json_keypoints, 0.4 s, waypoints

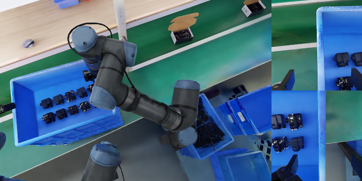R 421 47 575, 0 0 -100, -8 -100 0, 88. L 462 509 574, 46 -3 -89, -8 -100 0, 88. Camera 91 20 1270, 29 -12 -95, -39 -92 0
{"right": {"points": [421.4, 46.3, 694.7, 425.7, 100.5, 575.0, 417.1, -6.7, 574.4]}, "left": {"points": [407.6, 513.3, 680.6, 458.0, 455.5, 573.8, 466.5, 562.7, 574.0]}}

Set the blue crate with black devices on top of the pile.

{"done": true}
